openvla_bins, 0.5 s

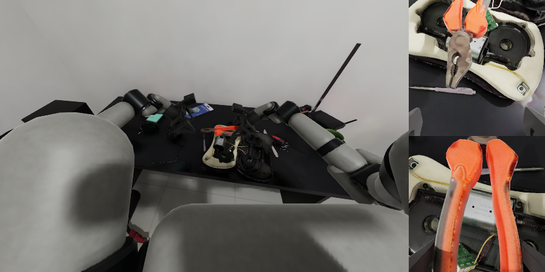R 138 -24 653, -69 50 52, 2 -70 71, 55. L -52 -48 600, 70 44 57, 12 70 -70, 75. Base. Camera 591, 0 -70 -71

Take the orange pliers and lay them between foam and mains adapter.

112 127 128 129 122 122 42 134 123 127 129 136 135 215 128 128 128
